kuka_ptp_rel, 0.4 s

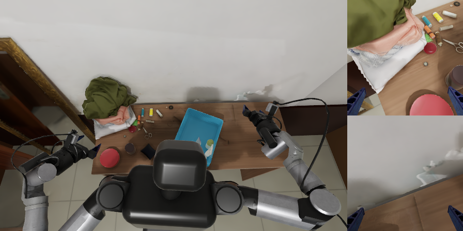R joints 69 -95 -61 -123 -45 14 -10, 454 -424 218, 90 6 -44, -11 -93 -34, 103. L joints 66 50 69 -130 126 53 137, 237 415 204, 74 -32 -59, -38 -92 1, 103. Camera -43 -9 1136, 43 1 -90, 4 -100 1

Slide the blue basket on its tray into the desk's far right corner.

R: PTP_REL {A1 3.08, A2 -16.25, A3 -9.83, A4 0.30, A5 -22.05, A6 21.20, A7 -1.58}
